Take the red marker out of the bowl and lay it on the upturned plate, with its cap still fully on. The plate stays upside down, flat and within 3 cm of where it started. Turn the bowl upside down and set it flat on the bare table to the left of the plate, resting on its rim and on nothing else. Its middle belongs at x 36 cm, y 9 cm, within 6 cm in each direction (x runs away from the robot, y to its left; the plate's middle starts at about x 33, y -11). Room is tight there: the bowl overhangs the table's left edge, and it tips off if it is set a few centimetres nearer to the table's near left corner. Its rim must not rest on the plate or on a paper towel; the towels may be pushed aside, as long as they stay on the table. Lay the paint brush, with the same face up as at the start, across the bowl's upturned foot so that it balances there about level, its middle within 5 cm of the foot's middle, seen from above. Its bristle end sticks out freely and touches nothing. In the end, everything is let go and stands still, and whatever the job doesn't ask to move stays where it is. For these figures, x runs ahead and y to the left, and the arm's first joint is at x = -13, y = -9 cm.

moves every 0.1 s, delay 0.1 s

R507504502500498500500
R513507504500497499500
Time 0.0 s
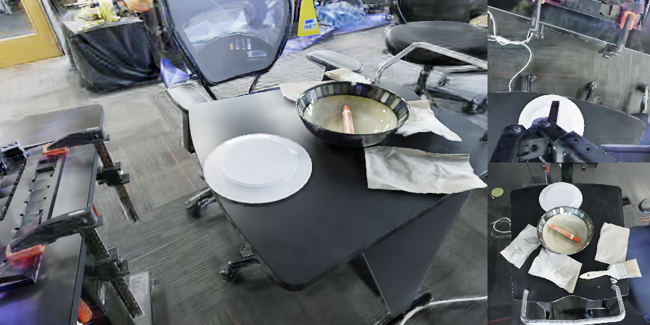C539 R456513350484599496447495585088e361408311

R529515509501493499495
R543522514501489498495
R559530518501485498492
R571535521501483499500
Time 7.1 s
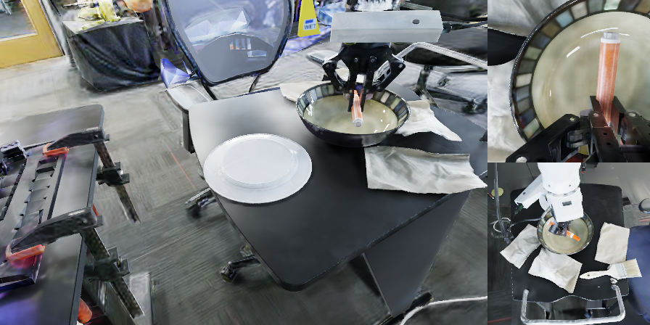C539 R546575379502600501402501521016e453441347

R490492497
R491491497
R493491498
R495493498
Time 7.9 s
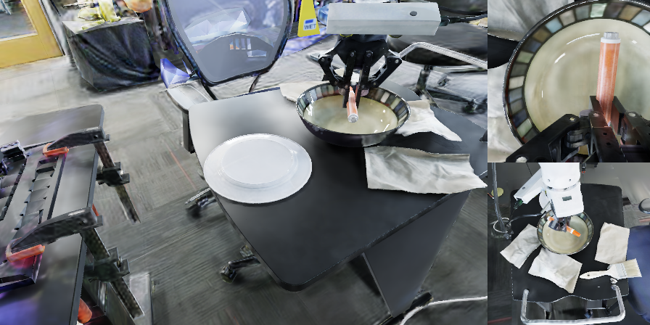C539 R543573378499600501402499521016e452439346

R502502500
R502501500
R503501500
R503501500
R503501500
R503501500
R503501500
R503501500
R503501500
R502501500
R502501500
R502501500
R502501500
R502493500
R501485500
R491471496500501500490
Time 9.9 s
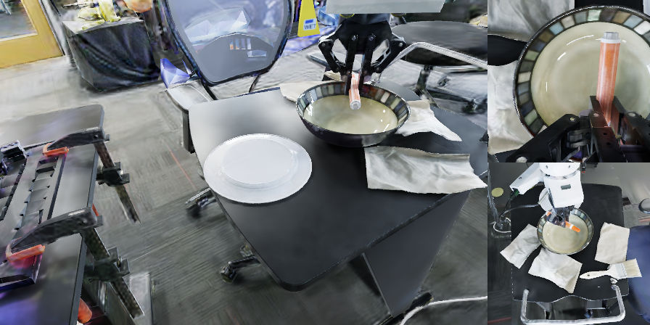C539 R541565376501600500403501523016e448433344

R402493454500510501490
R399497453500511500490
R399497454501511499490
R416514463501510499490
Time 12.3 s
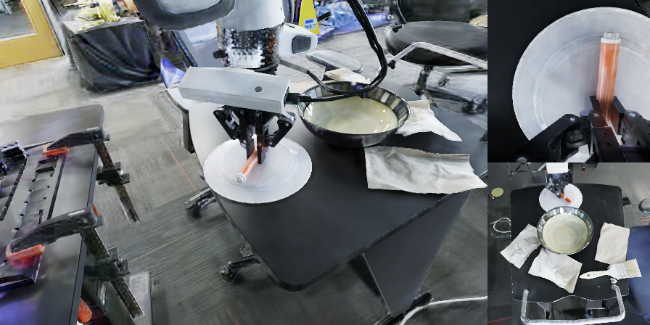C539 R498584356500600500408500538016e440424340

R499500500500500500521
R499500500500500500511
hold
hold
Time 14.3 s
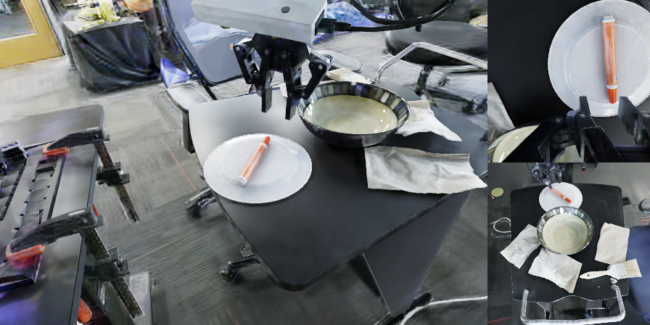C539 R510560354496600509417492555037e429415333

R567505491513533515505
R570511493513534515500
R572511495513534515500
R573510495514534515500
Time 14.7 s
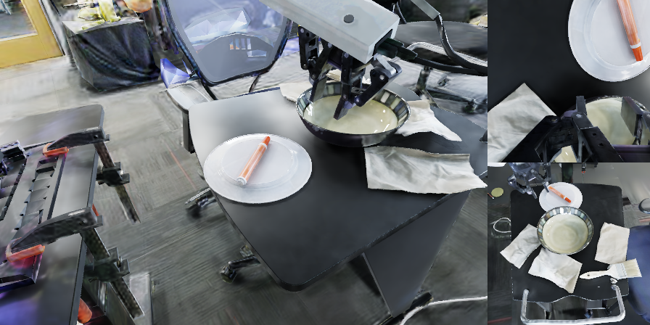C539 R527558350490596526441474576042e440422329

R568513498513531514500
R563516500511529513500
R543521506507519511500
R525524512504511508500
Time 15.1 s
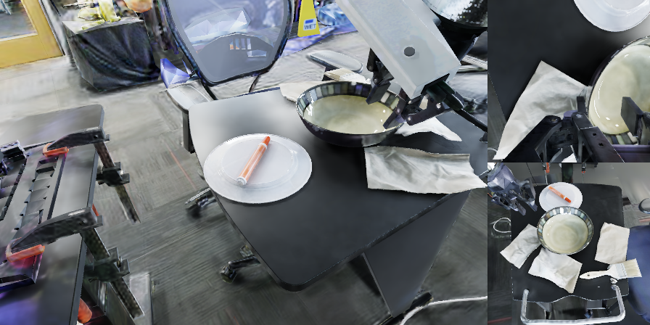C539 R546560348491591541470458586042e451433325

R512519513502505506500
R505511510501503504500
R503503505500502503500
R503499501500502503500
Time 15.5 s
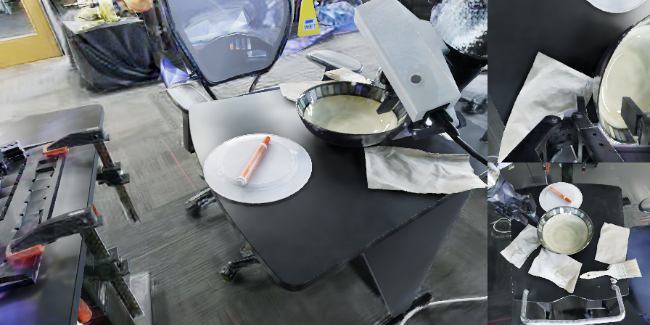C539 R549566351490589544476455586042e457440325

R503498500500502503500
R502499500500502503500
R500500500500501503500
hold
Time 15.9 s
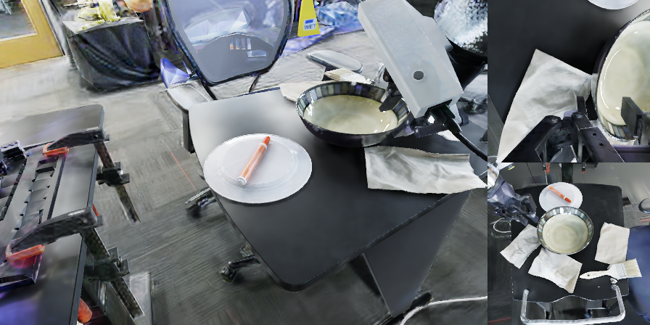C539 R550565351490589544477455586042e457441325

R499502498
R499501498
R499501498
R499500498
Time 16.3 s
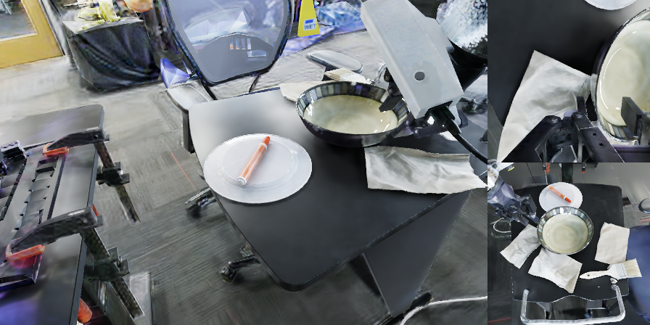C539 R550566351489589545479453586042e457442325

hold
hold
hold
hold
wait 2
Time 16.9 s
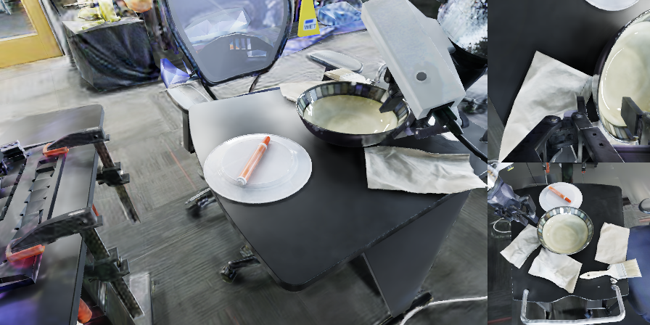C539 R550566351488589545478454586042e457442325

R499505503
R498512506
R496523511
R496533515
R498533516499501499495
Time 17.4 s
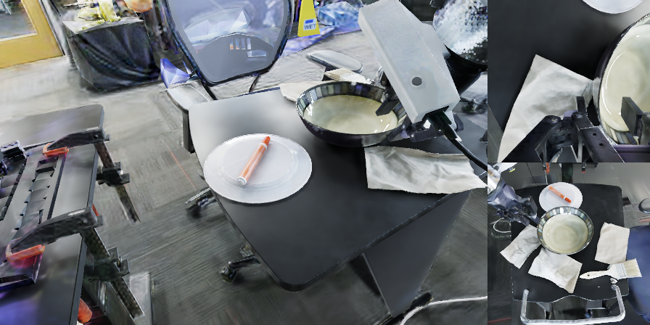C539 R549568352487589544478454586042e458443325

R500528514499501498495
R502521511
R504514509500502497500
R505511508501502497500
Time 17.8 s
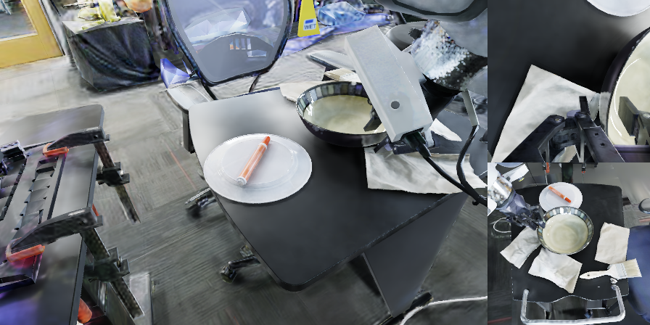C539 R547577355486589543478455587037e460446327

R505511508501502498500
R504509507501502498500
R505507506501502498500
R506504505501502497500
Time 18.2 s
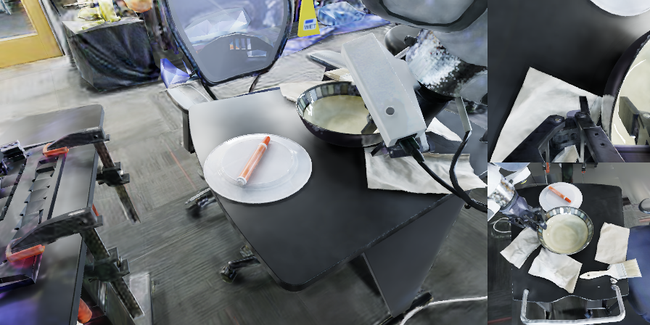C539 R547579356486589543478455587037e461448327

R506503505501502497500
R506502505501502497463
R506502505501502498463
R504502505502502498467
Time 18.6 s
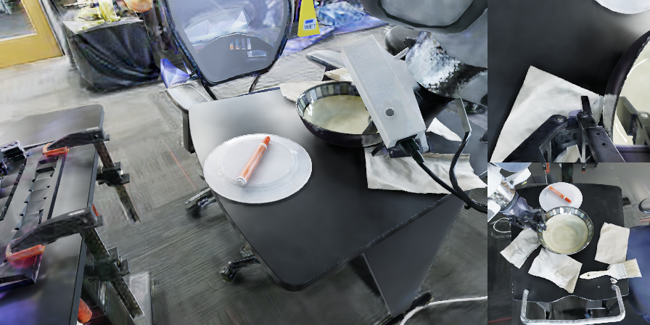C539 R547579356487590542478456587029e461448327

R502502504501501499476
R501502502501501499486
R500503498500500499493
R500503498500500499494
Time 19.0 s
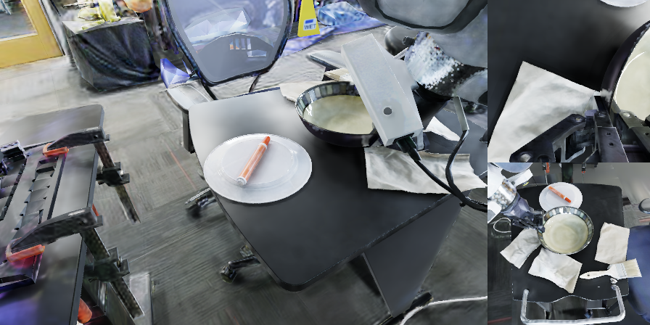C539 R548579358488589544479455587007e461448327

R500503498500500499494
R500503498
R500502498
R500502498
R500502498
R500494498
R500486498
R500472498496499499494
R500458498493499498494
R499451497491499498494
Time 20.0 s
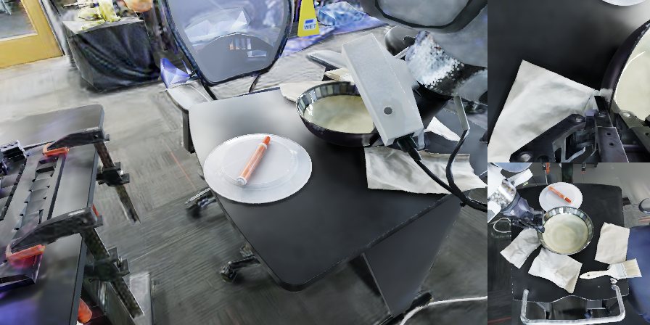C539 R549578358489589544479455587007e460447328

R495448497489500498494
R491456498492500500494
R488466498495500501494
R487475497497500502494
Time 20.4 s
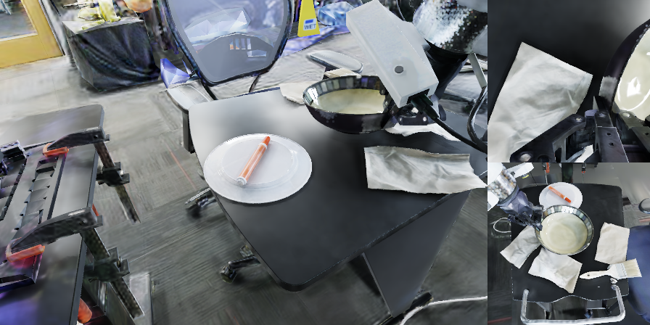C539 R551570358493593537477462590007e457442331

R488481495497500502494
R490483495497500502494
R491482496
R493481498
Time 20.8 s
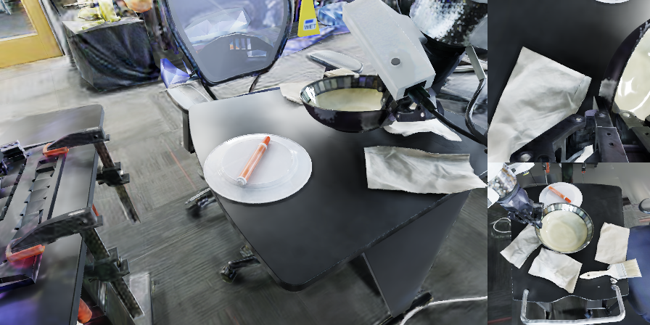C539 R550569357492593535477464590007e456440331

R494483500
R494489501
R496496500
R498502500
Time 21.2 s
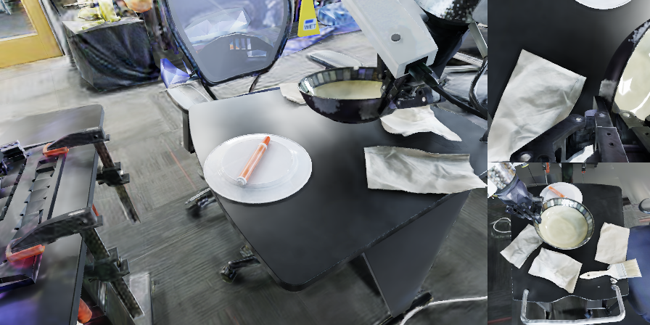C539 R549563357492594534477465591007e454437331

R500505499
R501505500
R503504501
R504503501
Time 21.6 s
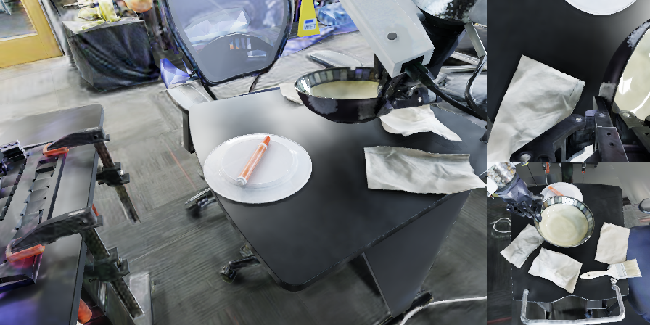C539 R547564357491594534478465591007e453436331

R504503501
R504499501498499499494
R503496502495498498494
R502487503489497496494
R501478505483496494494
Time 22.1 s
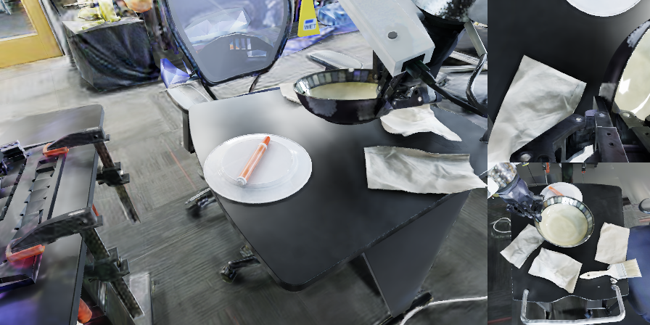C539 R547564357490594531476467591007e453436333

R499468508478495492494
R495461512475495490494
R490460515473494489494
R486461516473494488494
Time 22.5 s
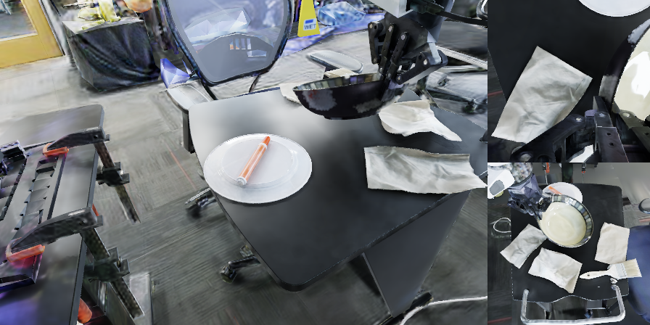C539 R548557359495600508469491594007e448432341

R483463518474494487494
R481466519474494487494
R479468521475493486494
R478469523475493486494
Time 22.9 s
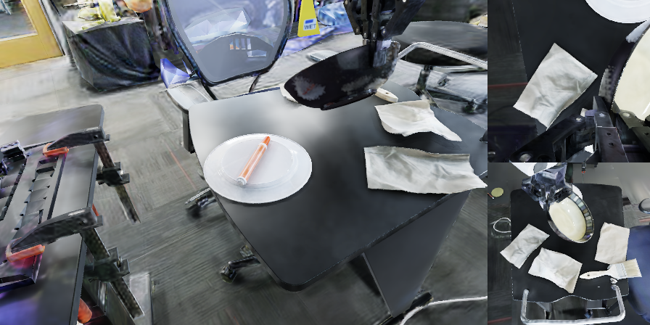C539 R544547365506597478463523590007e438427351

R475470526475492486494
R473471527475492487494
R471472529475492487494
R470472531475492486494
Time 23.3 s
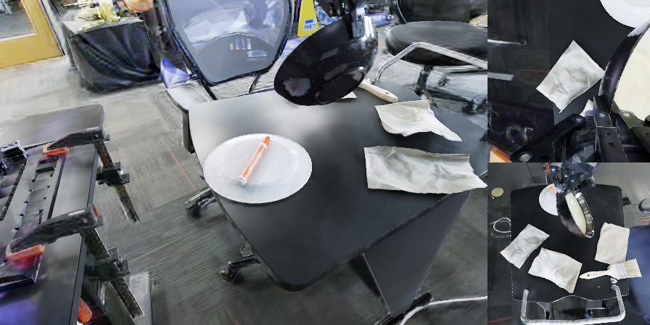C539 R538540374522586454462551577007e429424360

R468474532475492485494
R468476532475492485494
R467481533475492485494
R467486533474492484494
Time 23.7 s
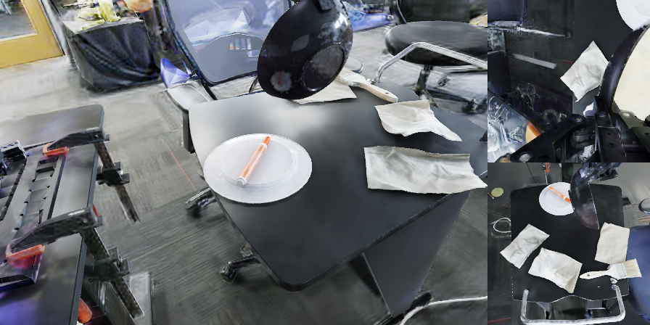C539 R527532384537567436466574558007e419424368

R467493533474492483494
R467498534473491483494
R466505534473491482494
R466510535472491481494
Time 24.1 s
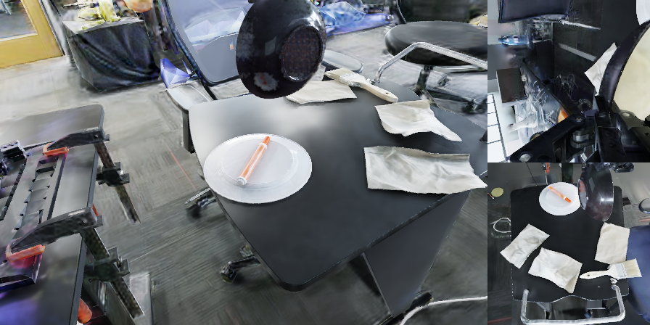C539 R514530394551543425476590536007e411428378

R466516536473491480494
R465521536473491480494
R464526534473492479494
R463529532473492479494
